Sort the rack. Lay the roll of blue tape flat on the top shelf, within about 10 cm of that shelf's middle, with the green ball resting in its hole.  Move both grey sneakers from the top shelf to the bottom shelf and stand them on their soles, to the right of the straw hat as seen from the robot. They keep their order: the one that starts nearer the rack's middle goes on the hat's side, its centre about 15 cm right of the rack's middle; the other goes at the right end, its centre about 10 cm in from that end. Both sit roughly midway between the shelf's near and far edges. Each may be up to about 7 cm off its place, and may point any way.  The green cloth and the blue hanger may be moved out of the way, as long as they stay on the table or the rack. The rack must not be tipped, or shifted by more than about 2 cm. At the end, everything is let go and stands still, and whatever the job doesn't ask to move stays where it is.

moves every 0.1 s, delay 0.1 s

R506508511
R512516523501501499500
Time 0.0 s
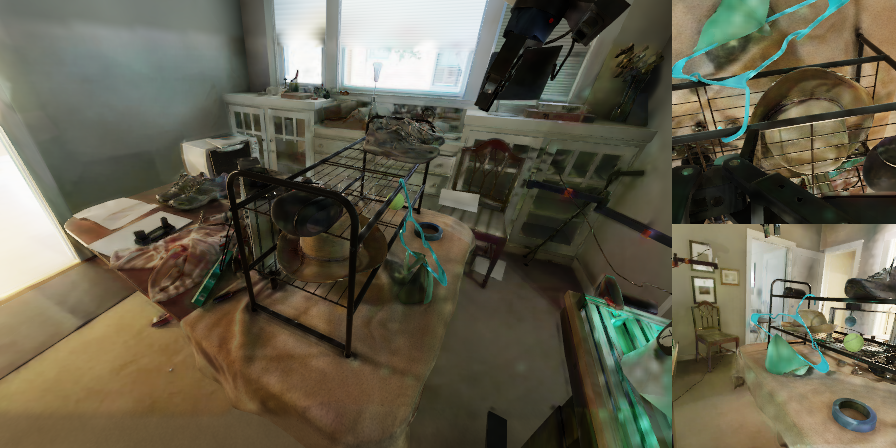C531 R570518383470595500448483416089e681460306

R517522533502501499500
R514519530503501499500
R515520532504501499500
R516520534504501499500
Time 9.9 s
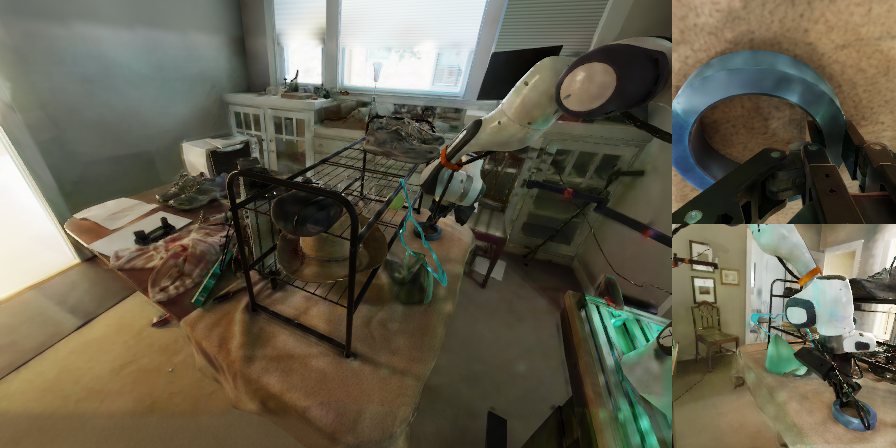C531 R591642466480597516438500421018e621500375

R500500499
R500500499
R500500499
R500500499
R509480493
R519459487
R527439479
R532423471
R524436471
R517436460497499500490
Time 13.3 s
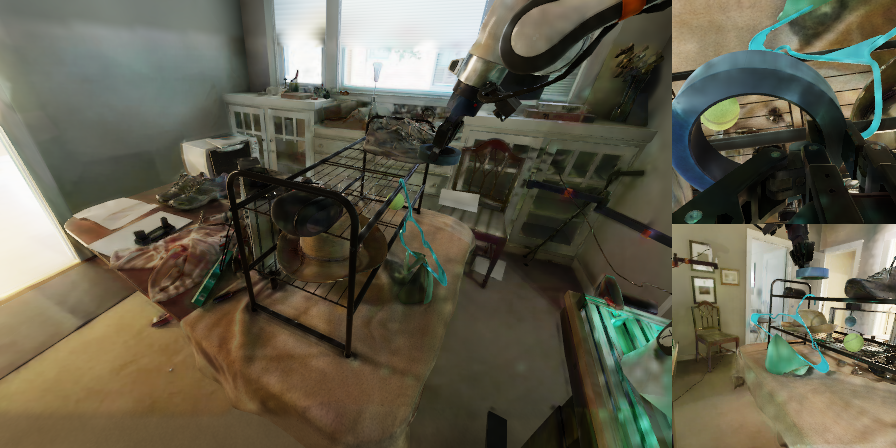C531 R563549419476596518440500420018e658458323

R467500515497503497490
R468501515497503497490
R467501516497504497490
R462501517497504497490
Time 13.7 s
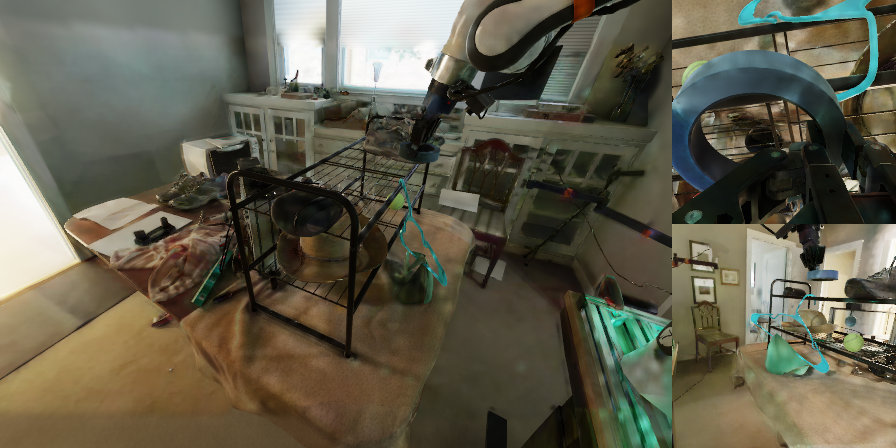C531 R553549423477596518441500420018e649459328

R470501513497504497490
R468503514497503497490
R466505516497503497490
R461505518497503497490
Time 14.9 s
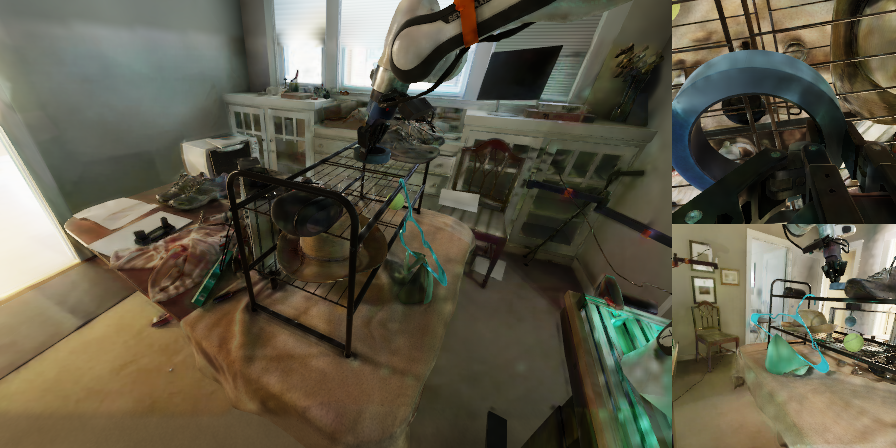C531 R523556434477596517440500420018e623471342

R499515503498503497490
R500512503499503498490
R500509503500503499490
R500507503500503499490
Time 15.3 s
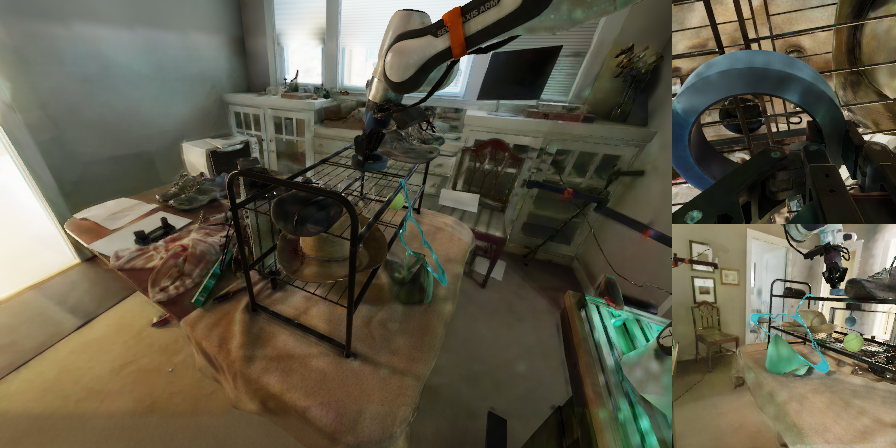C531 R522561435479596515440500420018e620473344

R500507503500503499490
R500507502500503499490
R500506502500503499490
R501504502500503499490
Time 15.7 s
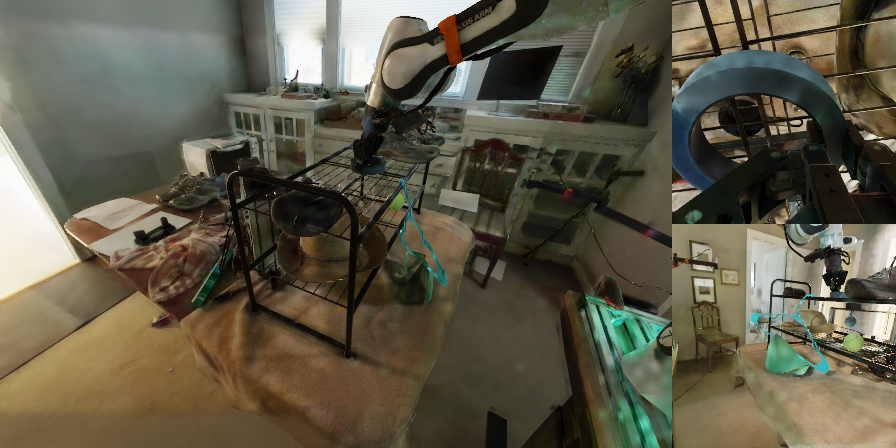C531 R521564435479597515440500420018e619474344

R502501502500503500490
R502499502500503500490
R502499501500503500490
R503499501499503499490
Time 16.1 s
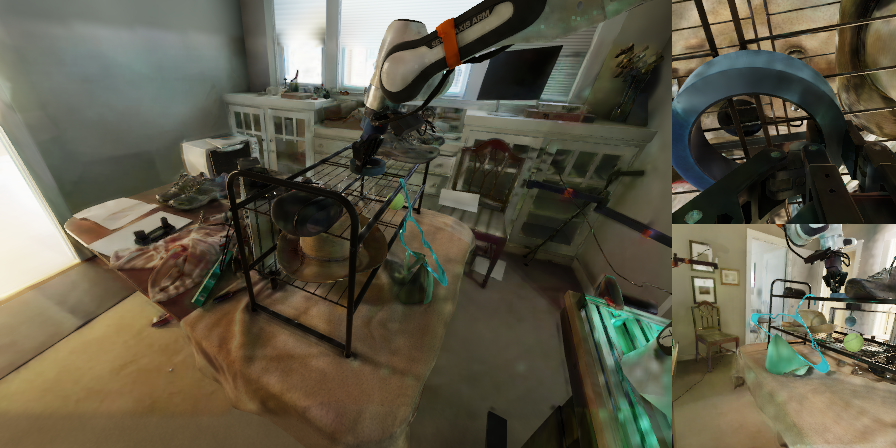C531 R521565435479596516440500420018e619474345

R503499501499503499490
R503499501499503499490
R503499501
R503499501
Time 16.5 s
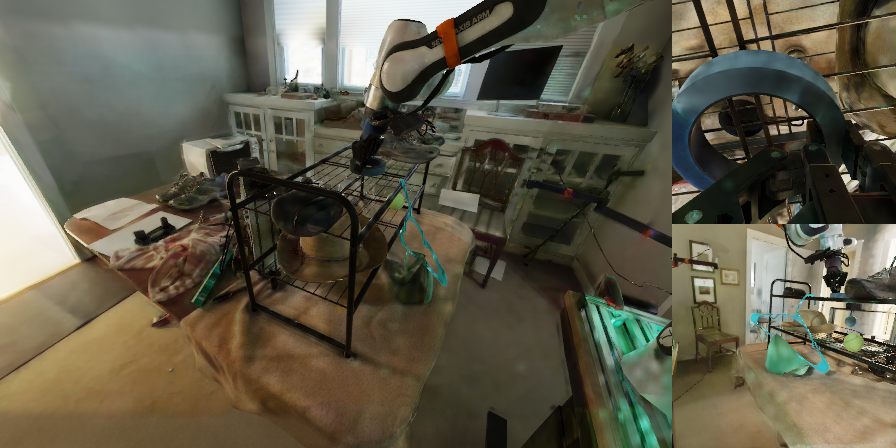C531 R521565436479596516439499421018e619474345

R503500500
R502500499
hold
hold
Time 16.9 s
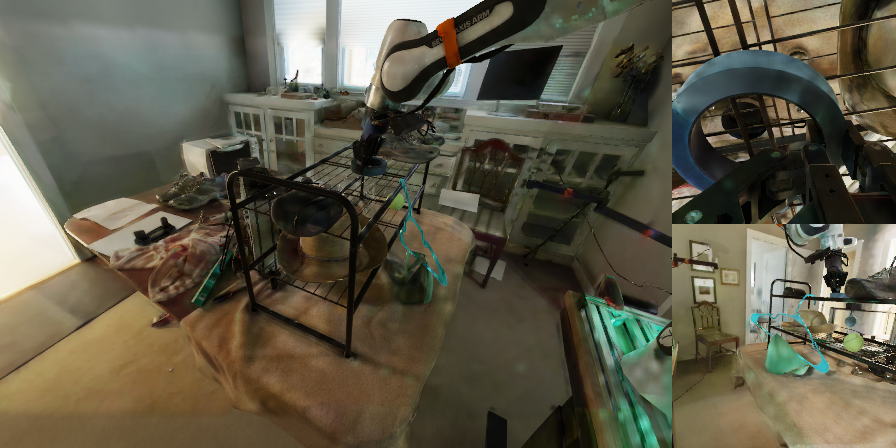C531 R522565436479597515438499422018e619474345

hold
hold
hold
hold
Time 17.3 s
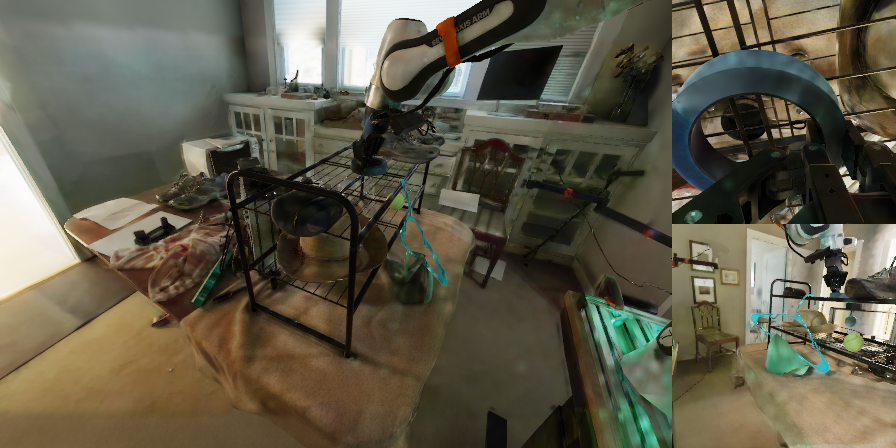C531 R522565435480597515438499422018e619474345

hold
hold
hold
R500500501501500500523
R500500501501500500523
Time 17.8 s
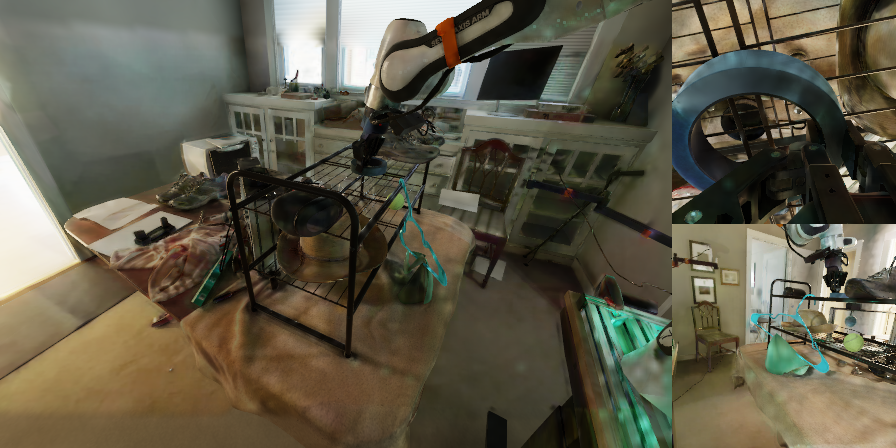C531 R522565435480597515438499422018e619474344

R500500501501500500523
R501500501501500500514
hold
hold
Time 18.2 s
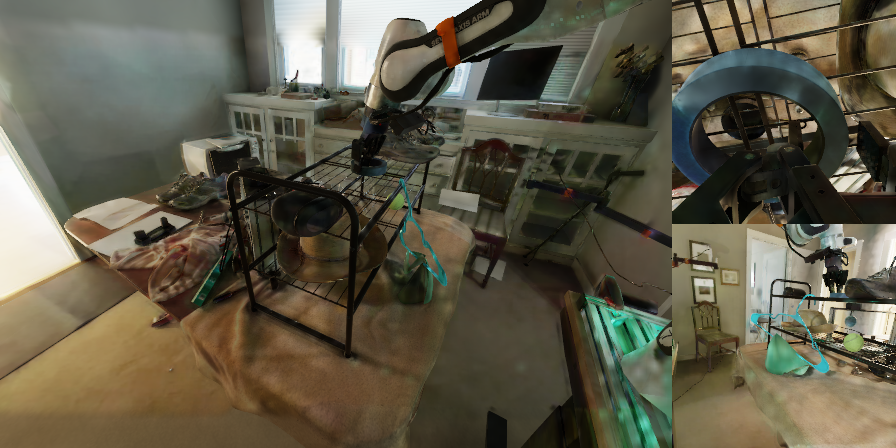C531 R522564436480597516438500422041e619474344

hold
hold
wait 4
R505478497
R509456495
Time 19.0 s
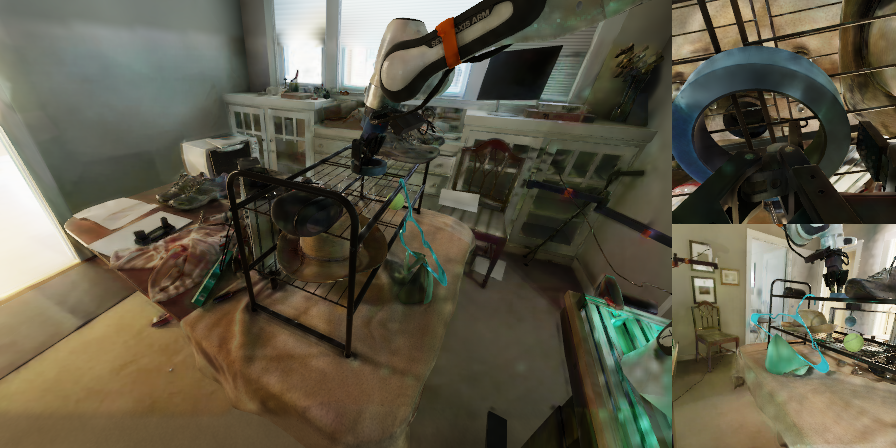C531 R522564436480597516438500422041e620474344

R523446495501498503500
R538444495501497504500
R550460496501495505511
R559478495501493506511
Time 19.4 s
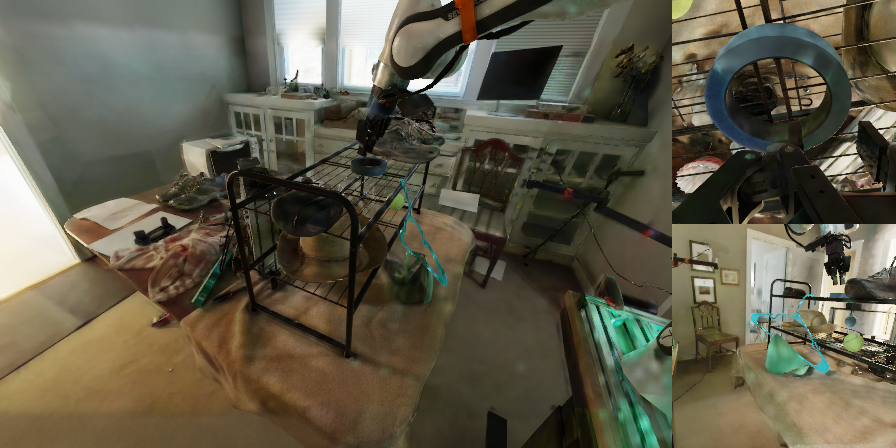C531 R525551438476595520438501422042e625470342

R559491495502492507509
R544498492501493507500
R542498491502493508508
R541496492502493509508
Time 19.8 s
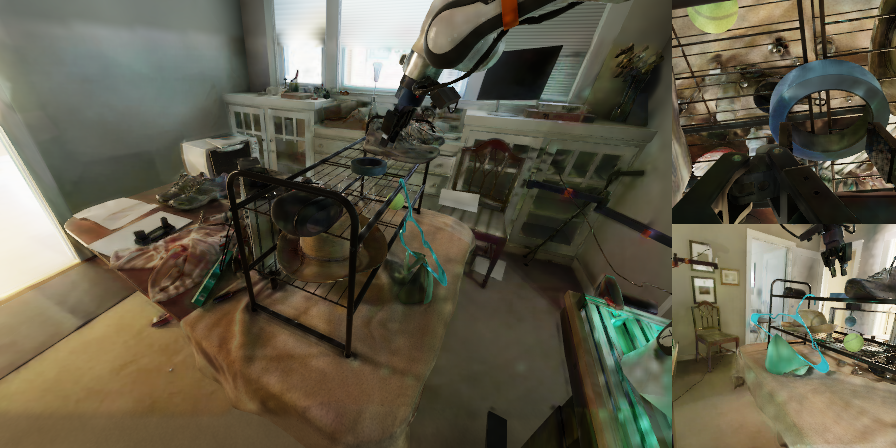C531 R540547441471593522441501419052e636464337

R546494494503492510506
R539494494502494508500
R541493494503494508507
R541493494503493509507
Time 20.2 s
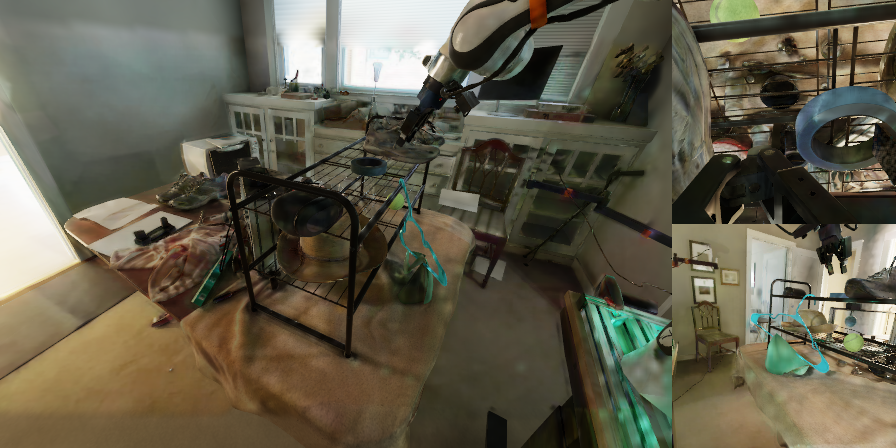C531 R552547442464590523445499416059e644461334

R545493496504492510507
R537493496503494508500
R539493496504494508507
R539492496504493509507
